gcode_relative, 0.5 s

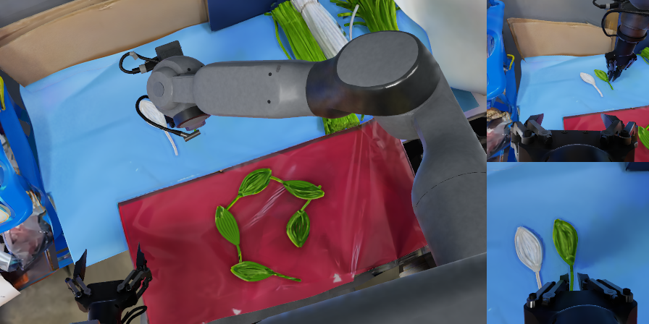R 516 7 25, 14 -1 -99, 8 -100 2, 13. L 286 194 162, 79 -15 -59, -15 -99 4, 88. Camera 123 14 1188, 23 -7 -97, -28 -96 0

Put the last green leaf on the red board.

T1 G91 G1 X1.4 Y0.0 Z-12.4 A0.1 B0.1 C-0.1 S14.2
